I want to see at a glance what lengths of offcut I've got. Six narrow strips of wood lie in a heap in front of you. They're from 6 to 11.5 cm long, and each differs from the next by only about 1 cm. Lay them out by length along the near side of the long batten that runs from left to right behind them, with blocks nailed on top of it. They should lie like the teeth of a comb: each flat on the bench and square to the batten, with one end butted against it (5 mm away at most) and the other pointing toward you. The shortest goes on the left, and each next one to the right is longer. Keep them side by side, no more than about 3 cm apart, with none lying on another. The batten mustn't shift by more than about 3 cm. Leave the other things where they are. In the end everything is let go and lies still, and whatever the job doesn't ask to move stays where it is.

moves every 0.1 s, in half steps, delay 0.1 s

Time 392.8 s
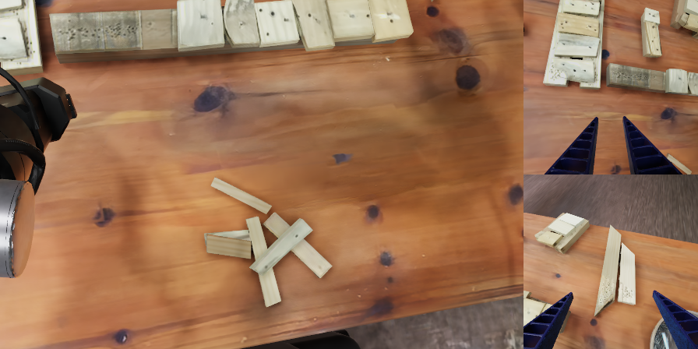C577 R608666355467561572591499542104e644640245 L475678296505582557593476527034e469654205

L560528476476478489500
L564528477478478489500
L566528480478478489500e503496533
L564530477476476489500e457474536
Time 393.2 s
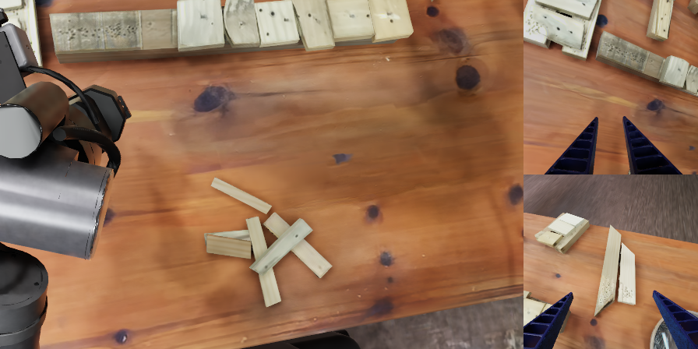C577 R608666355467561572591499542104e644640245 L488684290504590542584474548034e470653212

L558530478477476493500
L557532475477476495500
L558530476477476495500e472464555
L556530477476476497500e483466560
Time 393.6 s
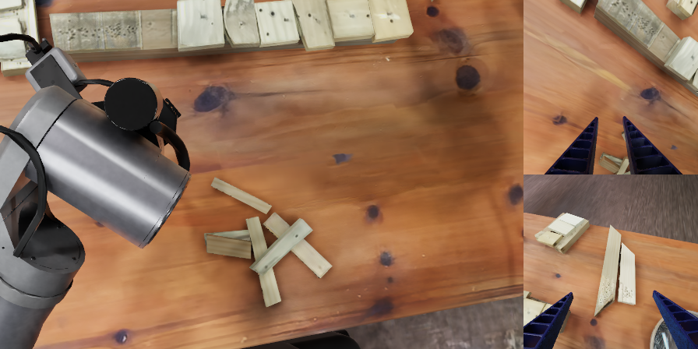C577 R608666355467561572591499542104e644640245 L500690285503596526570479568034e465648220

L558530478478476497500
L554528479478476499500
L556526477476474499500e517480555
L547522482477474501500
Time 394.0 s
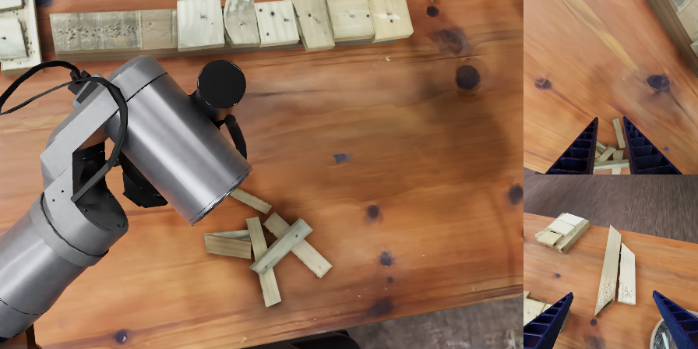C577 R608666355467561572591499542104e644640245 L512696280501600510554491584034e466644231

L545520483477474501500
L538518486487484501500
L533514489
L531512488e496484518
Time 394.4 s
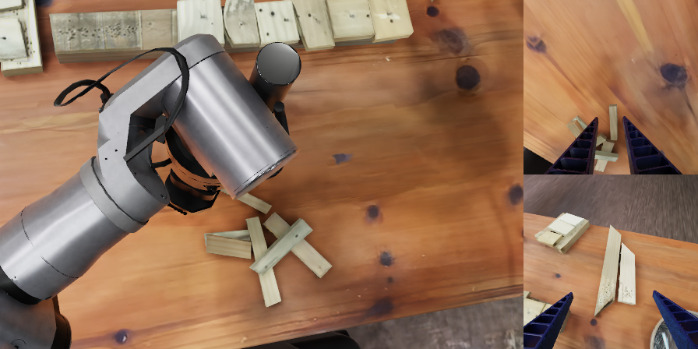C577 R608666355467561572591499542104e644640245 L520700277500600500544500590034e470642238

L529512490e489476522
L516508493
L518508492
L513504497
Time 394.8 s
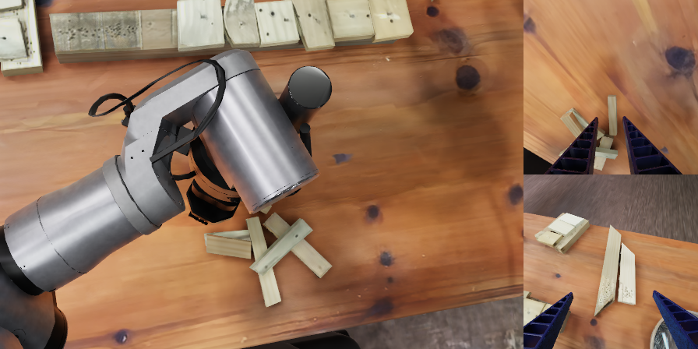C577 R608666355467561572591499542104e644640245 L525702275500600500544500590034e470640241

L511504496e489476522
L513504497e486468528
L504502499
L507502497
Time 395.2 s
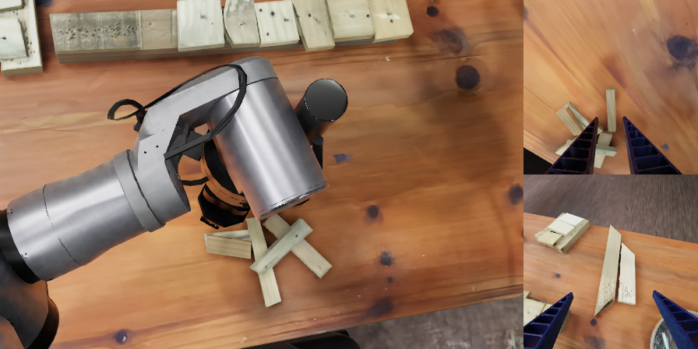C577 R608666355467561572591499542104e644640245 L528702274500600500544500590034e470637243

L509504498
L509502498e491474521
L509502498e489468524
L504502501
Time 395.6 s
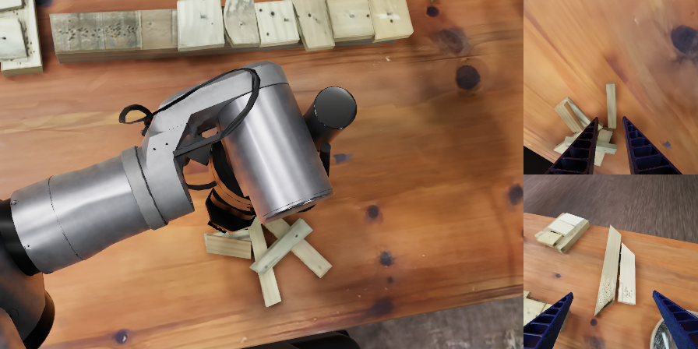C577 R608666355467561572591499542104e644640245 L529703274500600500544500590034e470635245

L505502497
hold
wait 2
L502506500
L502510500
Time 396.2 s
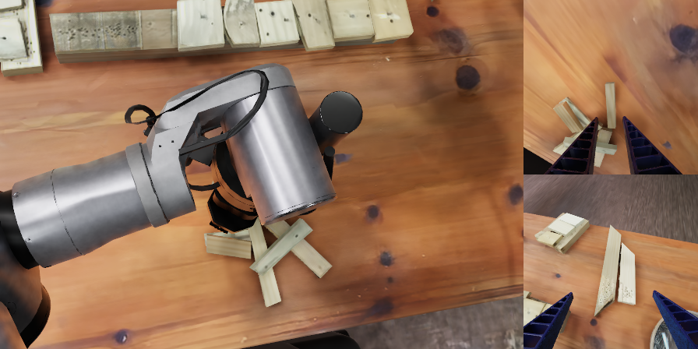C577 R608666355467561572591499542104e644640245 L530703274500600500544500590034e469633247

L500512498
L501514496e494488509
L501510496e493482513
L496506501
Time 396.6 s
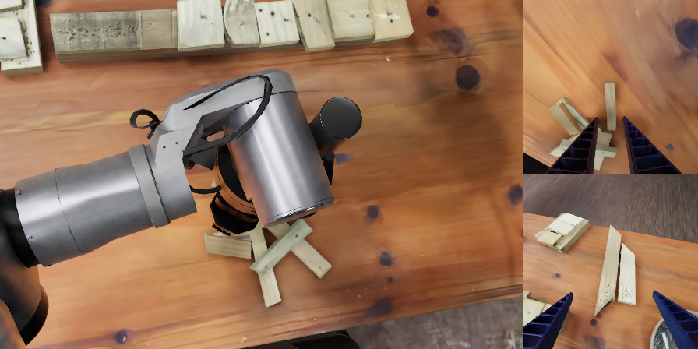C577 R608666355467561572591499542104e644640245 L531706273500600500544500590034e469633247

L500510500
L500512500500498500500
L500510498
L500510498
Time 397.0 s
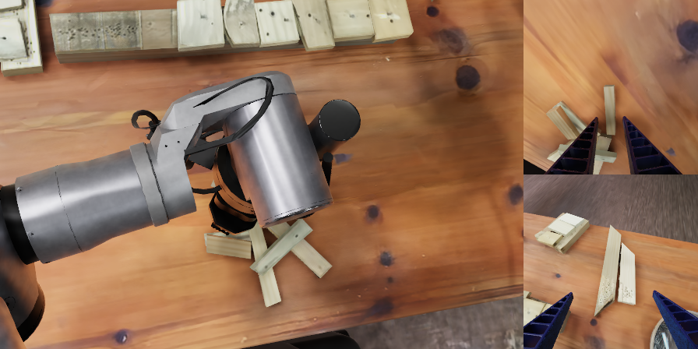C577 R608666355467561572591499542104e644640245 L531707273500600500543500590034e469632248

L502512498e501494506
L500510498498498500500e499492506
L496508501
L498512502
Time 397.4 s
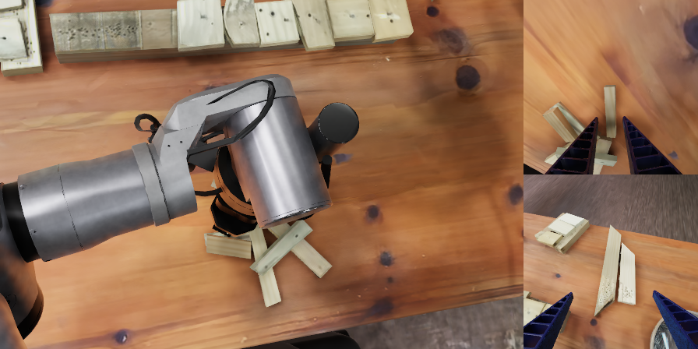C577 R608666355467561572591499542104e644640245 L531709273500600500543500591034e470632248

L498510500
L500508498
L500508498
L500508498
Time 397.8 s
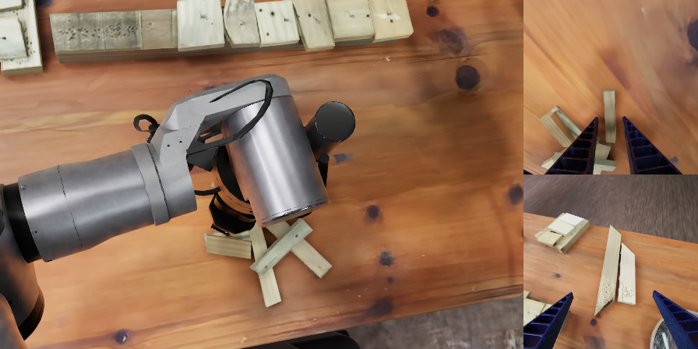C577 R608666355467561572591499542104e644640245 L531711273500600500542500591034e470632248

L500500500
hold
L500498500
hold
L500498500500500500466
L500498500500500500466
